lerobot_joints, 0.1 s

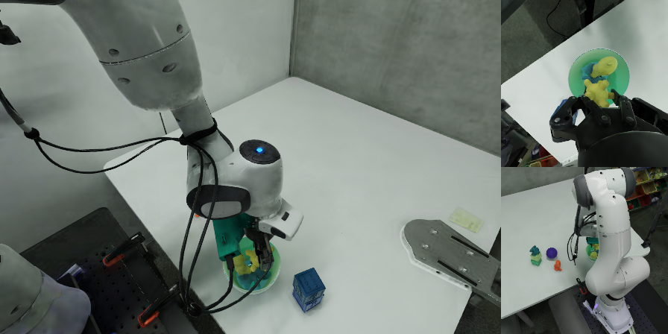R joints -7 28 -10 -143 20 170 -4, 419 -164 104, -1 -1 -100, 52 86 -2, 57. Camera 179 -394 726, 50 53 -68, 72 -70 -2
{"j1.pos": -7.2, "j2.pos": 28.2, "j3.pos": -9.7, "j4.pos": -142.7, "j5.pos": 20.1, "j6.pos": 169.6, "j7.pos": -4.0, "grip.pos": 65}

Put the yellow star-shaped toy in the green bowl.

{"j1.pos": -10.9, "j2.pos": 33.8, "j3.pos": -6.0, "j4.pos": -139.2, "j5.pos": 21.7, "j6.pos": 172.0, "j7.pos": -5.9, "grip.pos": 20}
